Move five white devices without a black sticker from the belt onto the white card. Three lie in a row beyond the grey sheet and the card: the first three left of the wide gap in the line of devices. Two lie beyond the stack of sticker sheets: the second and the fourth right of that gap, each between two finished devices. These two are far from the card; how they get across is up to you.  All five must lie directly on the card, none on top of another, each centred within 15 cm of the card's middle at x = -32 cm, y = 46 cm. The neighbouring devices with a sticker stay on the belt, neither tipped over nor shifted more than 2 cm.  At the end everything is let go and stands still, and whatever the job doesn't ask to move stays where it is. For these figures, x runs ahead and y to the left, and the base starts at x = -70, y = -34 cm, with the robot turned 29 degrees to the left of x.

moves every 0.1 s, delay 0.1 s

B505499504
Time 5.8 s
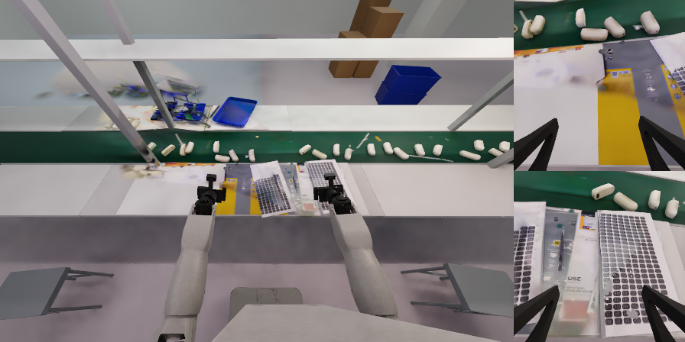C553 R588683363507563578599486502089e582651212 L445685362494562578599513498089e453651211 E500553

L500501498 B510497505
L500501498 B514496506
L500502498 B518495507
B519494507
B519494507
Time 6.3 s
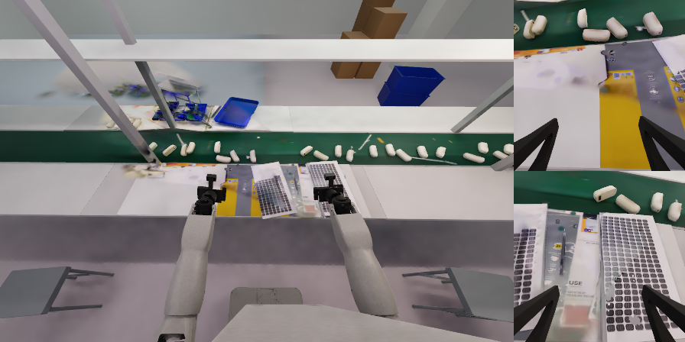C553 R587681364505563578599486504089e584649213 L444683361492562578599513500089e455649210 E500553

B520494507
B519494507
B519493507
B519493507
B519493507
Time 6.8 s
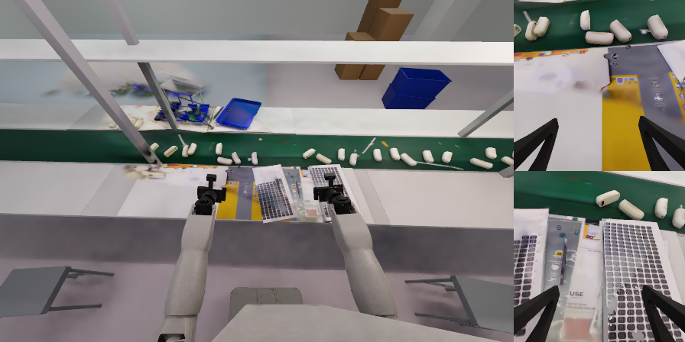C553 R588685360508563578599486501089e580652209 L445686361494562578599513497089e451653210 E500553

B520493507
B520494507
B520494507
B519494506
B519493507
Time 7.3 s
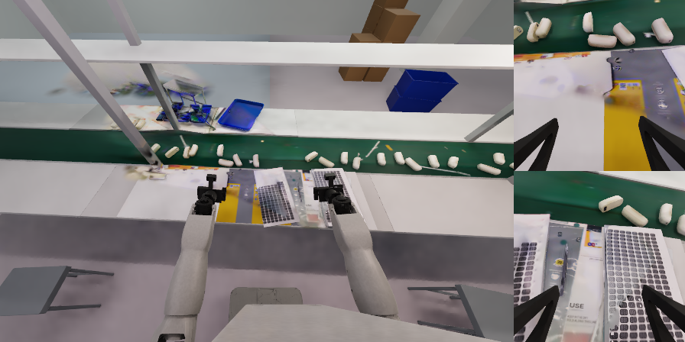C553 R584684359507563578599486502089e578651208 L441685358494562578599513498089e449651207 E500553

B519493507
B519493507
B519493507
B519494507
B519494507
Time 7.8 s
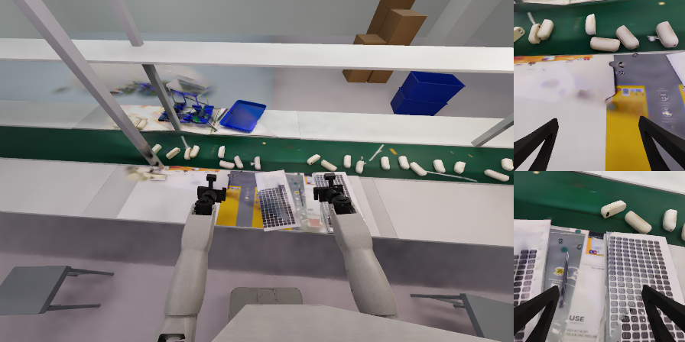C553 R587687359507563578599486503089e582655208 L444689358493562578599513498089e453655208 E500553

B519494507
B519493507
B519493507
B520493507
B520493507
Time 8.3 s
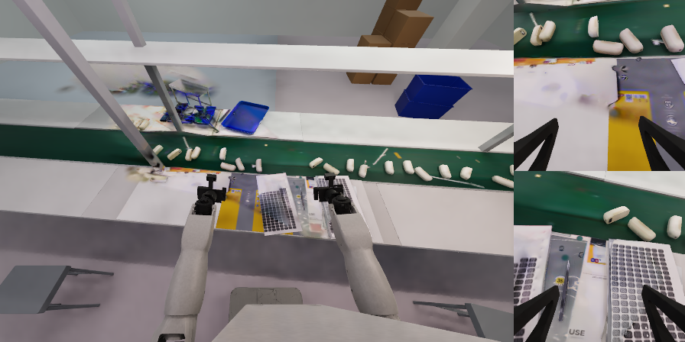C553 R584687360506563578599486503089e579655209 L441689358493562578599513498089e450655208 E500553

B520493507
B519494507
B519494507
B519494507
B519493507
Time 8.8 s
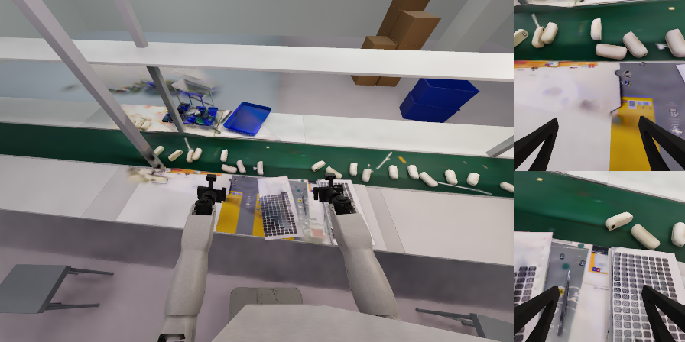C553 R583685362507563578599486502089e576652211 L440686362494562578599513498089e448653211 E500553

B519493506
B519493507
B519493507
B519493507
B519493507
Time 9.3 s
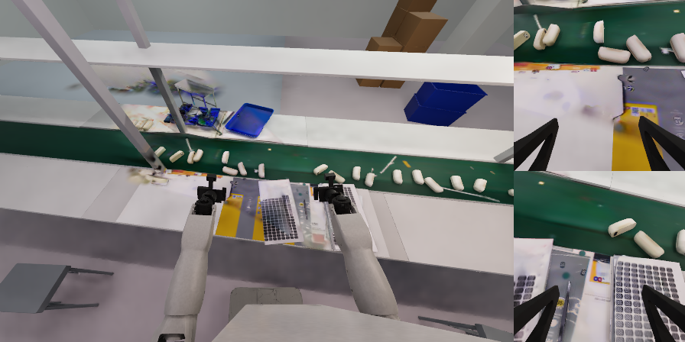C554 R590686359507563578599486503089e585653208 L447687358493562578599513498089e456654207 E500553

B519494507
B519494507
B519494507
B519493507
B519493507
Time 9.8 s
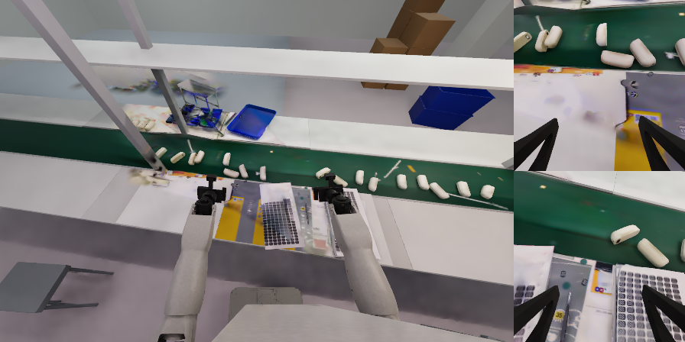C553 R588684363507563578599486503089e582652212 L445686362494562578599513498089e453652211 E500553

B519493507
B519493507
B519493507
B519494507
B520494507
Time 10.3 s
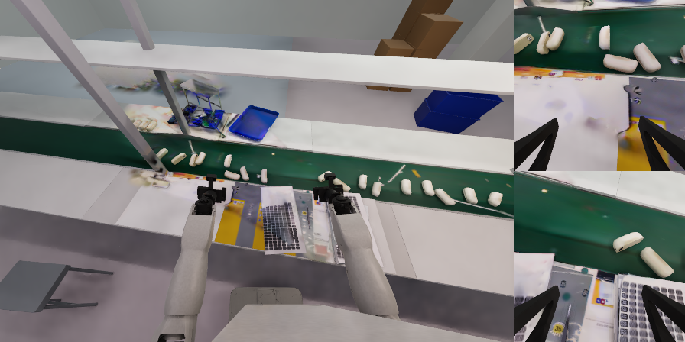C553 R589684360508563578599486501089e581652209 L446686362495562578599513496089e452652211 E500553

B520494507
B520493507
B519493507
B519493507
B519493507
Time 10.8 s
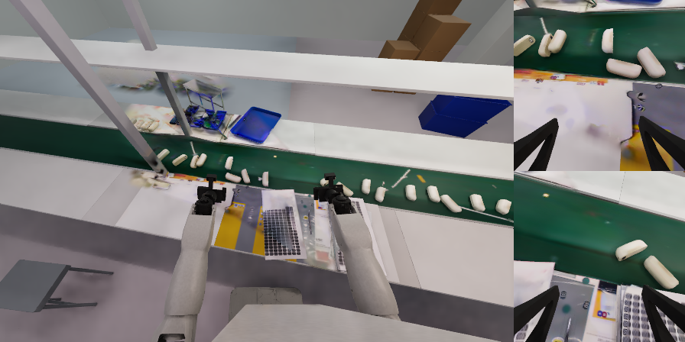C553 R588684361506563578599486503089e583651210 L445685359493562578599513499089e454652209 E500553

B519493507
B519493507
B519493507
B519494507
B519494507
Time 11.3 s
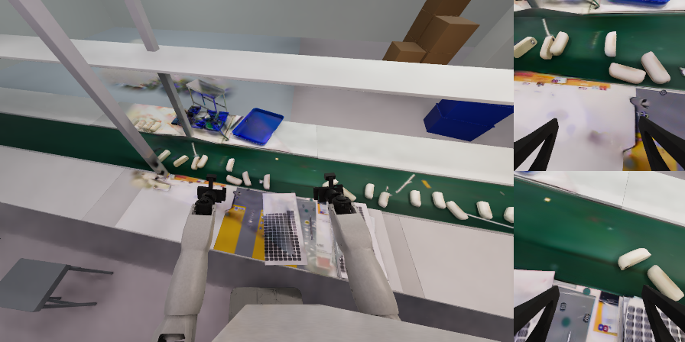C553 R592683360508563578599486501089e584651209 L449685361494562578599513497089e455651210 E500553

B519494506
B519493507
B519493507
B519493507
B519493507
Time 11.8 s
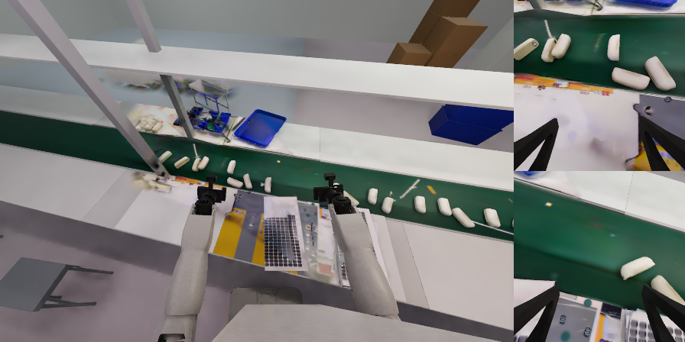C553 R587682362507563578599486502089e579650211 L444684363494562578599513497089e450650212 E500553

B519493507
B519493507
B519493507
B519494507
B519494507
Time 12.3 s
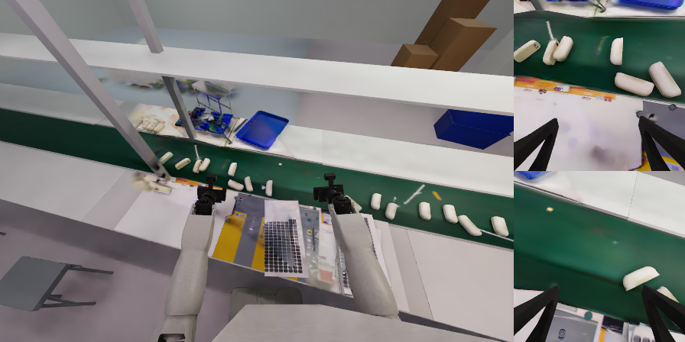C553 R586685360507563578599486503089e580652209 L443686359493562578599513498089e451653208 E500553

B519494507
B519494507
B519493507
B519493507
B519493507
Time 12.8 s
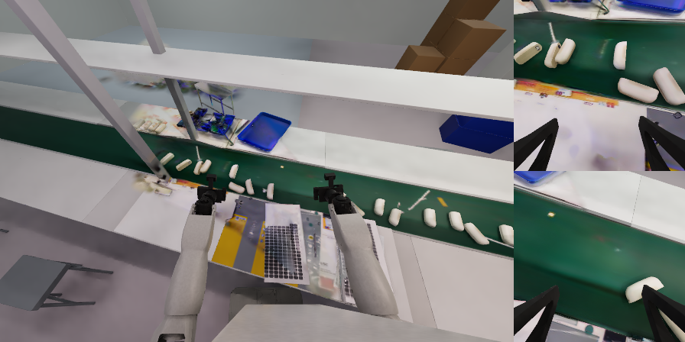C554 R584686360507563578599486502089e578654209 L441688360494562578599513497089e449654209 E500553

B519493507
B519494507
B519494507
B519494507
B519494507
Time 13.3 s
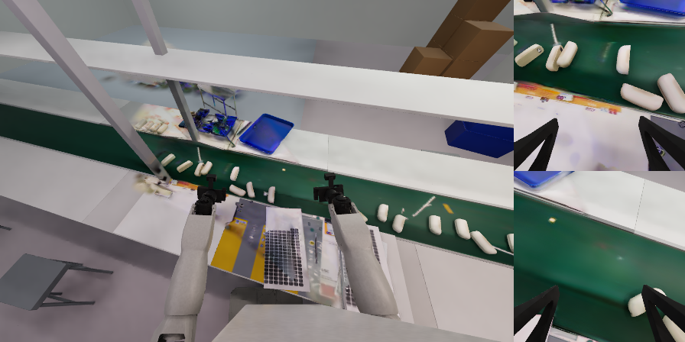C553 R586683360507563578599486503089e580651209 L443685360493562578599513498089e451651209 E500553

B519494507
B514495505
B509496503
B505497501
hold
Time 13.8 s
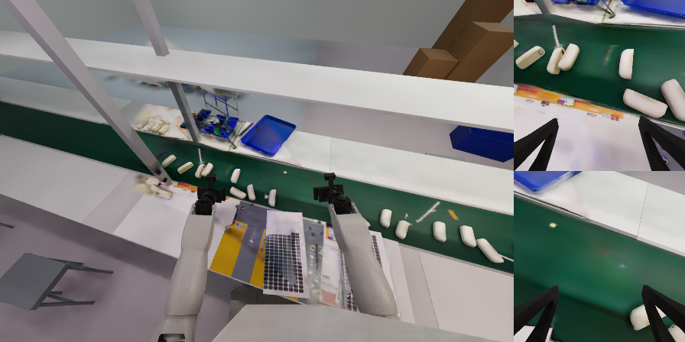C553 R586685362507563578599486503089e581653211 L443687361493562578599513498089e452653210 E500553

hold
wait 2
R517504494499503500500 L511503501499501500500
R534508488497506501500 L522506502497501499500
R555512480496510501500 L538511503496502499500
R564518474494512501500 L547514505495503498500
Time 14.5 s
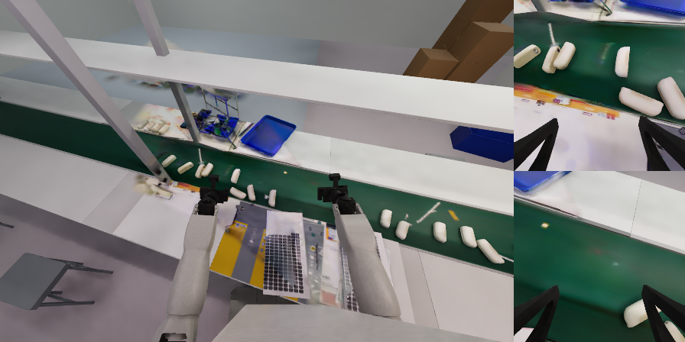C553 R594685360510563577599488498089e582653210 L448688361494564577599513497089e454653211 E500553

R567520472494513502493 L553514506494503498494
R565520472494512503493 L551514507494502498494
R564518473495512503493 L551514507494502498494
R565518473495512503500 L553514506494503498500
R566519474495512503500 L552514506494503498500
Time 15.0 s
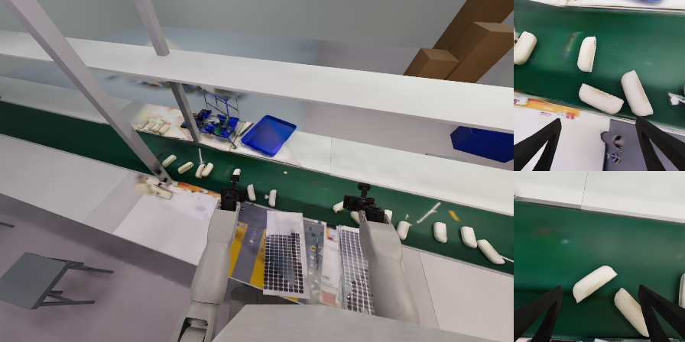C553 R628693348523570567597491477081e586652207 L473696363500572570599509491082e465653217 E500553

R565519474495512504500 L551514506494503498500e518497518
R566518475495513504495 L552514507494502498494e517496520
R565516476496513504495 L552514507494503498494
R564514478496512504494e524495510 L549514507494502498494
R565514478497512505500e528493512 L551513506494502498500
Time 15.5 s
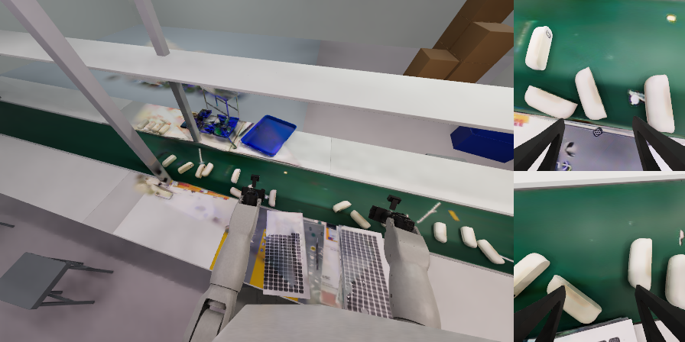C553 R660704334531578555590495457075e592651209 L497704366505578562599506485074e474651226 E500553

R568513477497512504500 L548511505495502498500e516494520
R568512477497513504500 L545509505496503498500e510494520
R555511483498511504500 L533508505496502499500
R545509488499509504500 L520508506497500500500
R533506492499506503495 L520505504e501497514
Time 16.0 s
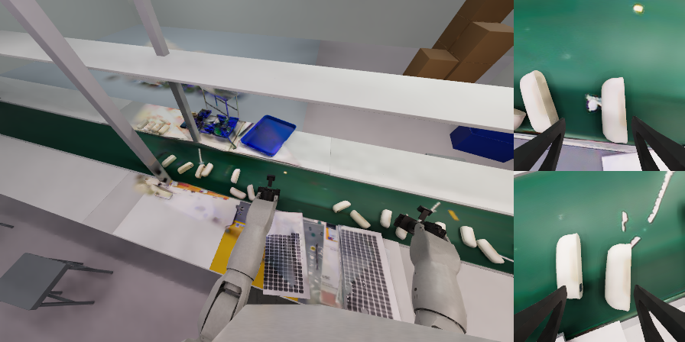C553 R691711322535583544579498439072e603648216 L517710367509583555598502481072e482649234 E500553

R524504494499504502495e518493506 L520503502498501499500e496498512
R512501498e511496501 L510501502
R506499499 L493501504
R502499500 L493501501
L497501499
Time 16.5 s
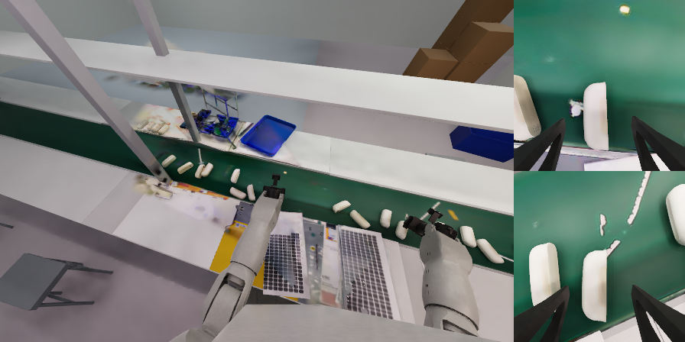C553 R699712320535584541576500435067e609645219 L523711369511584554598500481072e483647238 E500553

L498501499
L498501500
hold
R498514505 L498516502
R497527509 L497531503
R496522508500501501500 L497526502
R499520505 L498523502e488499512
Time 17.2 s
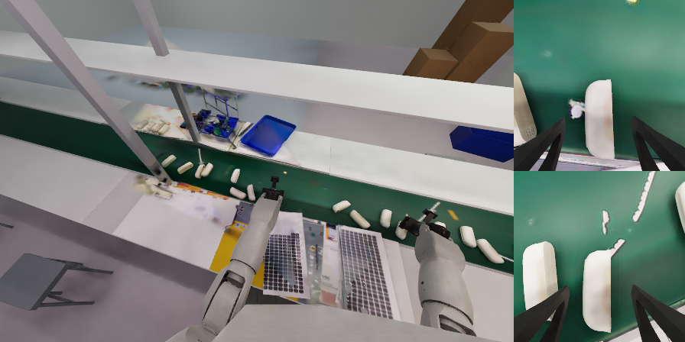C553 R698718322535584541576500435067e609645221 L522719368510584553598500481072e482647240 E500553

R503522503 L501524504e488498515
R503522501 L498522506
R501516500 L494518504
R501508502 L499511502
R502503503 L502506501e493499507
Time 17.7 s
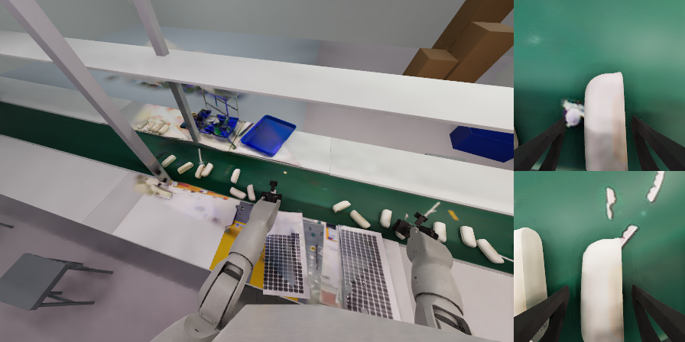C553 R697729322535584540575500434067e609645226 L521729369509584553598501481072e479646245 E500553

R502500502500500500460 L503501502501500499460e493499506
R502499502500500500460 L499499503501500500460
R502499501500500500460e505498498 L495498504501500501460
R501499501500500500461e505499497 L498499502500500500462
R501499500501500500461 L500499502500500500463
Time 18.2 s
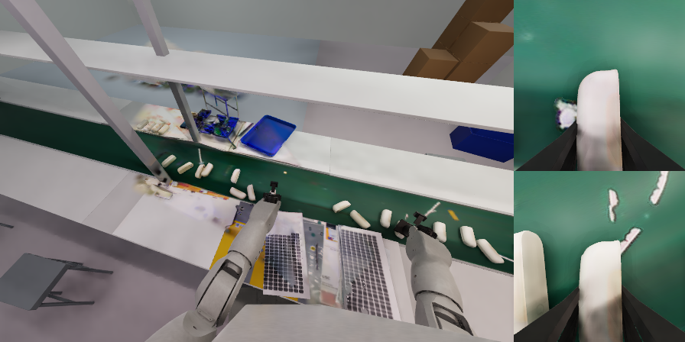C553 R697729324535584541576500434039e609644227 L522730369510584553598500481039e477646246 E500553

R503499499501500499461 L501499501500500500463
R502490499 L501489501
R499483499 L501481500
R499471499 L500471499
R499466498 L500466498
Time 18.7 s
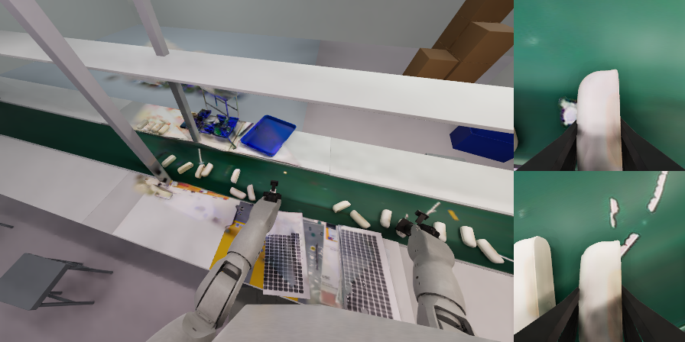C553 R698724324535584541576500435039e609645225 L522725369510584553598501480039e477646245 E500553

R497468497 L499468496e485505491
R495473495 L499473494e483504493
R496485496 L496487496
R496497498 L494496500
R497502499
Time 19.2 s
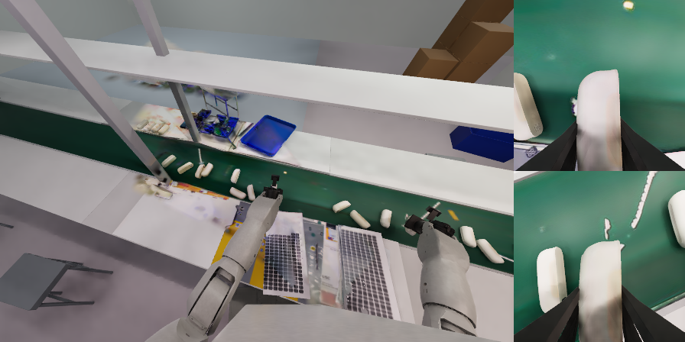C553 R698711323536583542576500435039e608646219 L522712368510584554598500481039e472648242 E500553

R498502500
R498502500e504498497
hold
hold
R503498500
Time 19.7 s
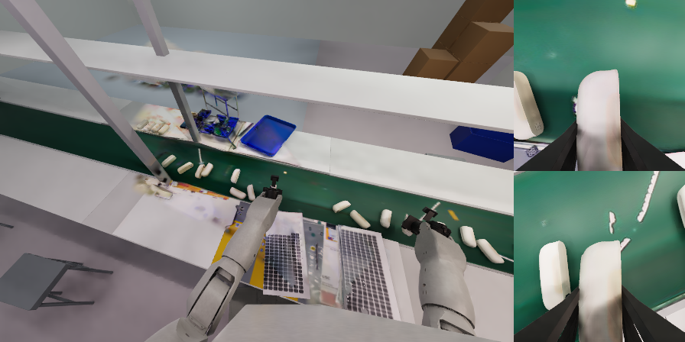C553 R696713322535584542576501435039e608646218 L522713368510584553598501481039e472648242 E500553

R503498500
hold
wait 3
B503502505
B506506511
B509510516
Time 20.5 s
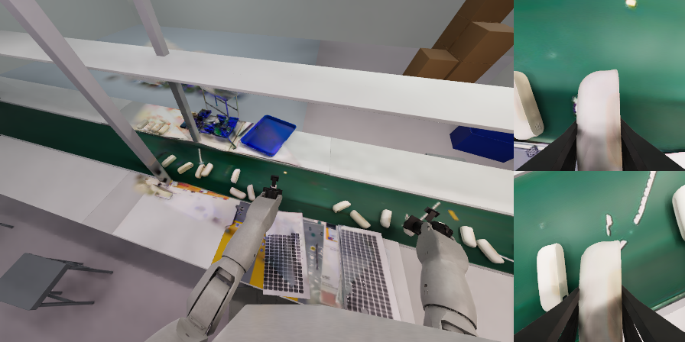C553 R697712322536584542576500435039e609645219 L521713368510584553598501481039e471648242 E500553

B511513518
R498500501 B512514519
B512515519
B512515519
B512515519
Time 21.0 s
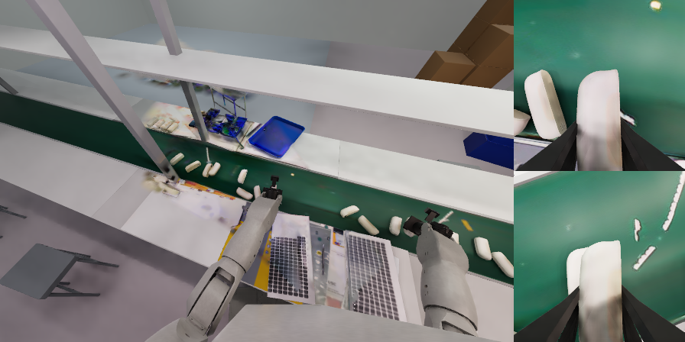C554 R696707318536584541575500434039e608640215 L521708365510584553598501480039e471643239 E500553

B512515519
B513515519
B513515518
B513515518
B513515518
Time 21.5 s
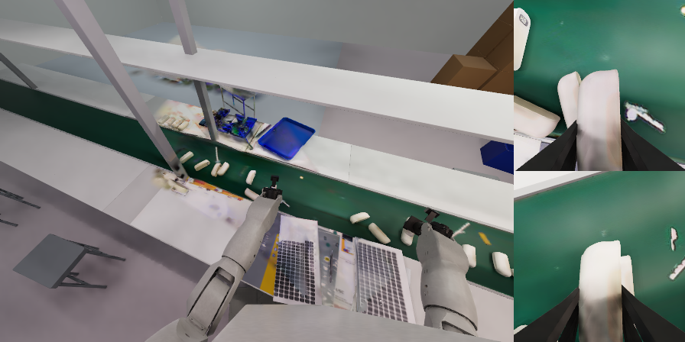C553 R698712318536584541576500435039e610646214 L522713364510584553598501481039e473648238 E500553

B512515519
B509511513
B507508508
B504504503
hold
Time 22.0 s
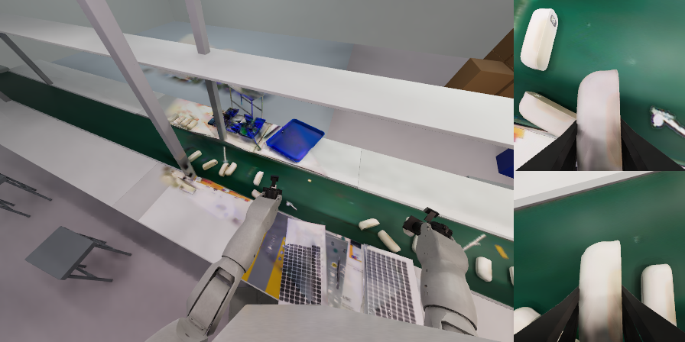C552 R696710324535584542576500435039e609643220 L521710370510584553598501481039e472645244 E500553

hold
hold
R483499502499496500490 L483499499
R464498504499492500490 L466499498
R441497508500486500490 L442499496500499500490
R426503505500484501490 L425503495500497502490
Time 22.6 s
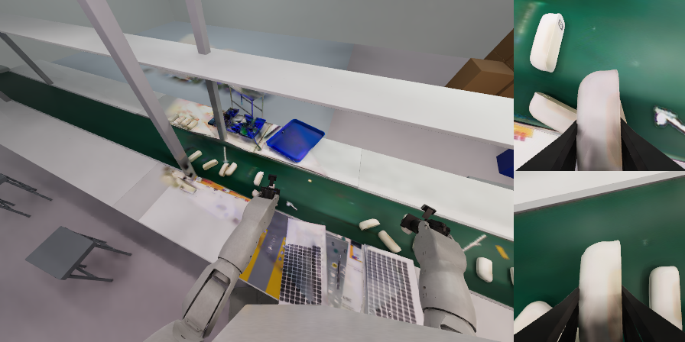C554 R686713318534583544580499439039e603650208 L512715363512583554598499480039e462653235 E500553

R421504504499483502490 L420503494500497502490
R424501504499484501490e495500468 L424502493e443498489
R426498506500484500490e500498471 L428499493499499500490e442495491
R432494506501484499490 L424499494e443493491
R434494505500484499490 L419497497500498502490
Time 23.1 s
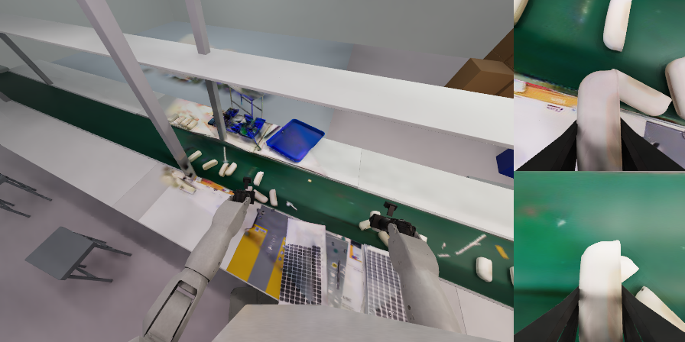C554 R646714322518584551594501465039e598651195 L479716359510584553599499483039e439653229 E500553

R429495507500483500490 L419498497500497502490
R426496507500483501490 L426498495
R428496506500484500490 L429498494500499501490e450484492
R429496504500484500490e510496495 L426501493500498502490e450481493
R429496504501483500490e513496499 L423502495
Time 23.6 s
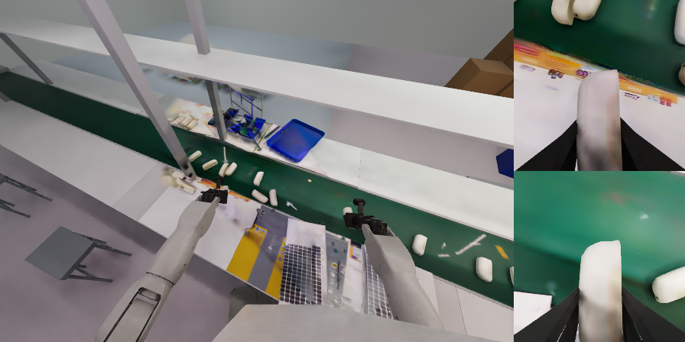C554 R611712325504584554600501492039e597651190 L443714359507584554599500487039e418648225 E500553

R431496503500483500490 L430510496500498501490
R435495505501484499490 L439519496
R430495505501484500490 L464531496
R425493506501483501490 L486537497
R428493505501484500490e505501521 L500531499
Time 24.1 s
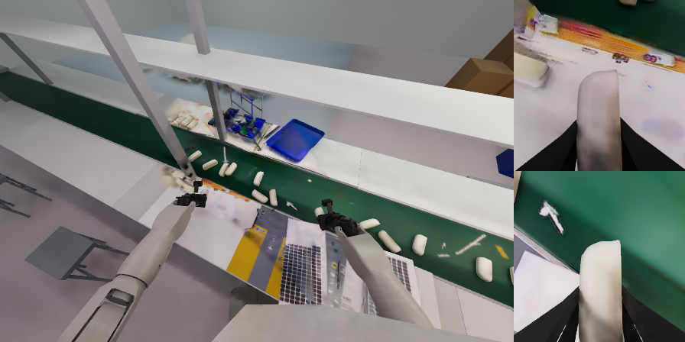C554 R575712325488585552598501521039e600650191 L416723356505584555599501490039e405642224 E500553

R429494505501484500490e505501525 L504520502
R431494504501484500490 L504510505
R433493505501484500490 L500505504
R430494504501484500490 L500502503500500500517
R426495502501484501490 L501501501500500500517
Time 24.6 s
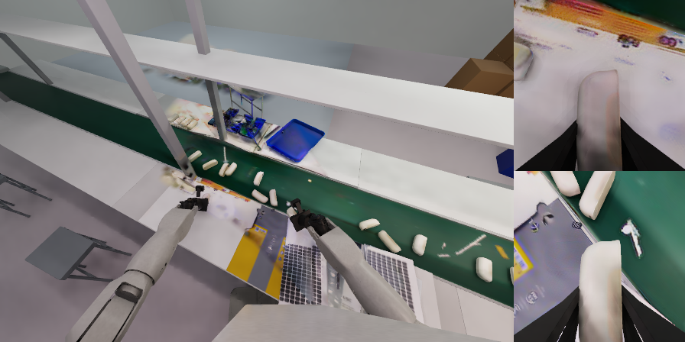C554 R540711324474585547588500548039e599651202 L416732356505584554599501490039e407643227 E500553

R425496500501484501490 L502500501500500500516
R425496499501484501490e485503537 L503500501
R427496499501484500490e484502539 L503500500
R428494500501484500490 L502500500
R428494501501484501490
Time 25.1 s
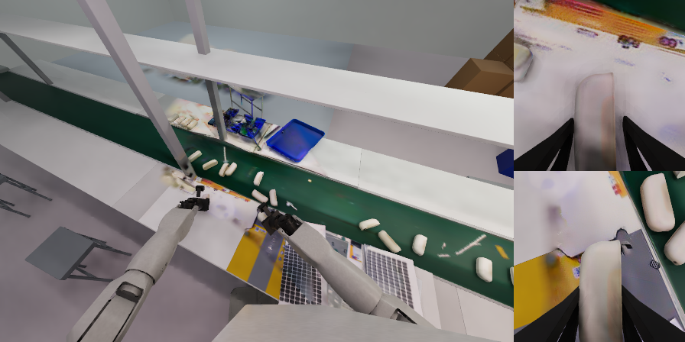C554 R503712320462585537570501571039e592653217 L416732356505584554599501489053e408643227 E500553

R426494500501484501490
R424495498501484501490 L500485500
R423494498502484501490 L500469500
R423494498501484502490 L492456501
R423495498501484501490 L479453500
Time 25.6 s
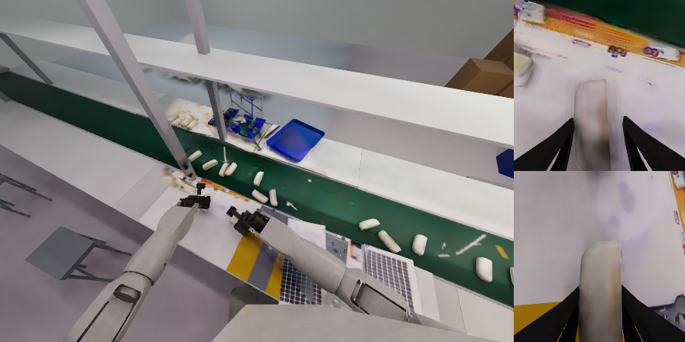C554 R468713316453585524548501588039e576652234 L419724357506584554599500489053e406642226 E500553

R428503499501486501490 L466463500e468481494
R433509499502487501490 L462475498e468480497
R456523499501491501490 L465487498
R476533499500495500490 L472490499
R493531501 L486495499
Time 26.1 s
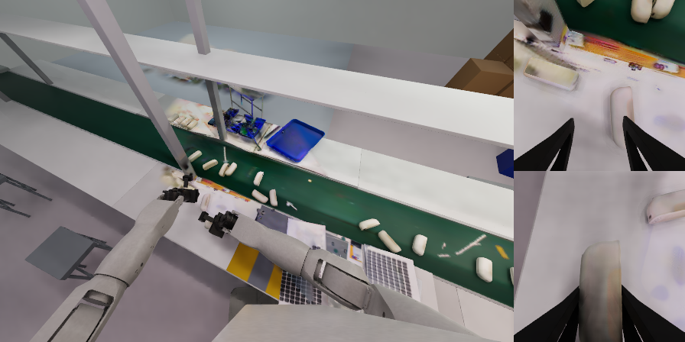C554 R438719314447583515528501596039e556648247 L405708358505583555599501489053e395635223 E500553

R501528500 L496500498
R499514501 L500501498e493494502
R497507500 Le491493502
R494499500501499501516 L496500500
R495498500501499501516e500498505 L492496503
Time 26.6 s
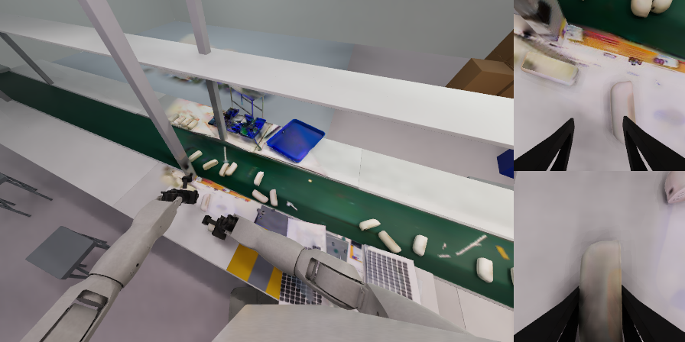C554 R440730314449585514528501596039e552648247 L405710356507584554599500488053e392633223 E500553

R497498500500500501515e501498505 L497498502
R499498501 L502501499
R500499502 L503502499
L502501499
hold
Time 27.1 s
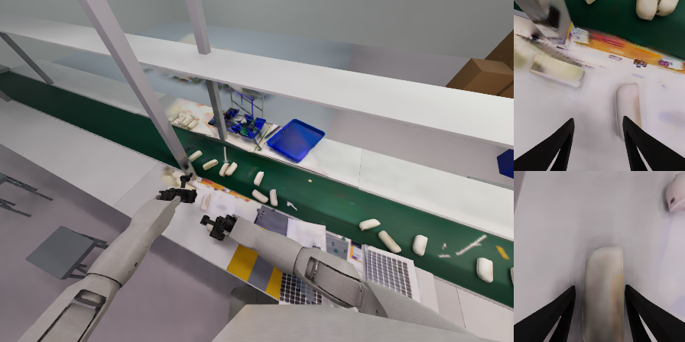C554 R438729314448584514528501596053e552647248 L404709357505584554599501489053e391633224 E500553

hold
hold
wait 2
R499483500
R500465500
R516456513501502500500
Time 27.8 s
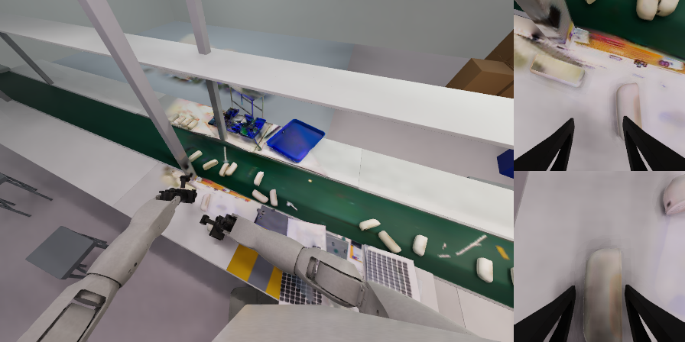C554 R438725313448584514528501596053e553647249 L403709357505584554599501489053e391633224 E500553

R533458528501505500500
R552476542500508499505
R562493546500510499505
R563504544500510499506
R561506541500509499500
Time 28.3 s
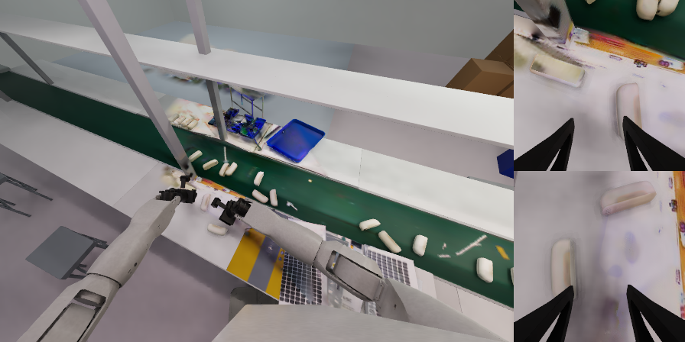C554 R456710330449583521538500592058e567646252 L403709357505584554599501489053e391633224 E500553

R558505541499509499500
R557505541499509499500
R556503544500509499505
R553502541500508500505
R546502534500507500505
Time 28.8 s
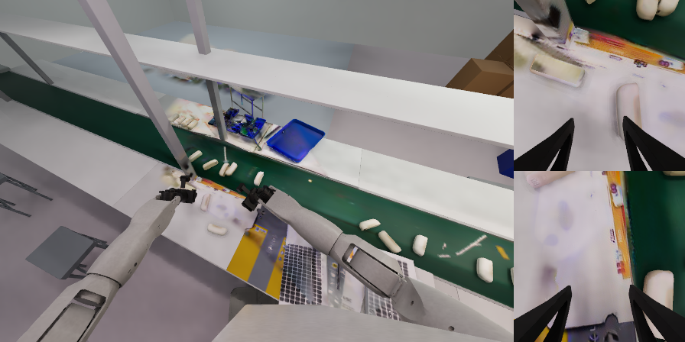C554 R483712350453584528552501586063e578644255 L403709357505584554599501489053e391633224 E500553

R542503529500506499500
R529503520500505499500
R521502515500503500500
R509501506
R503500502
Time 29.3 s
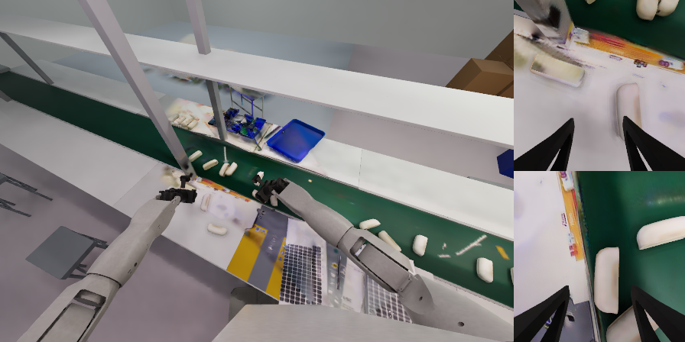C554 R499713362456584532559500581066e583642258 L403709357505584554599501489053e391633224 E500553

hold
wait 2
R496513507499503500492
R492526514499505500492
R491522511499504500495
R489520505
